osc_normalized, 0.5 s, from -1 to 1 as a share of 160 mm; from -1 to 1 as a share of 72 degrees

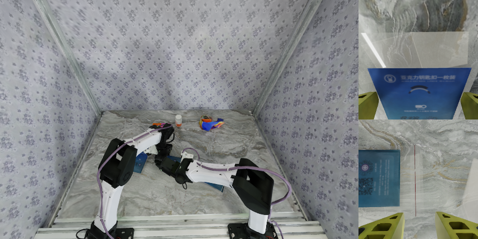R 269 -29 44, 52 -15 -84, -26 -97 1, 29. L 347 74 17, -6 -13 -99, 97 -26 -2, 75. Camera -76 25 811, 68 -3 -73, -3 -100 1

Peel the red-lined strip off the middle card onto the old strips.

[0.001, -0.002, 0.004, -0.005, -0.002, 0.000, 0.40, 0.001, 0.002, -0.002, 0.000, 0.000, 0.000, -0.37]
